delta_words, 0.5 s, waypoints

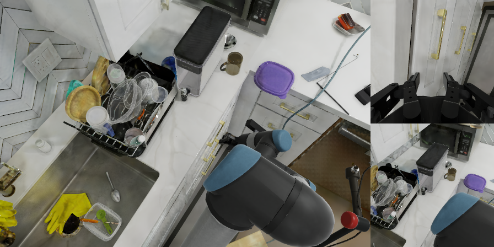R 175 1072 430, -53 81 27, 76 59 -28, 44. Camera 1048, 0 90 44, 100 0 0

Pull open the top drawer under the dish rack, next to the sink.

R right 22 down 59 away 47 tipnear 1 cw 8 tipleft 5 close 1
